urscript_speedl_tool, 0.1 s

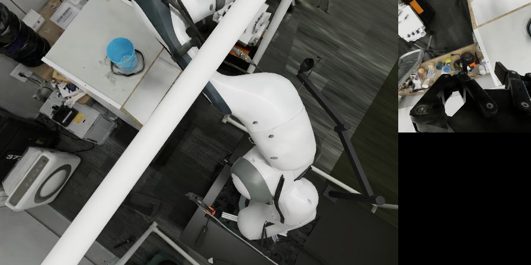R -76 594 459, -17 95 27, -84 0 -54, 52. Camera 1224, 0 99 17, 100 0 0

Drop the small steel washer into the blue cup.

speedl(in_tool([-0.003, 0.002, 0.005, 0.00, 0.00, 0.00]), a=5)
rq_move(102)
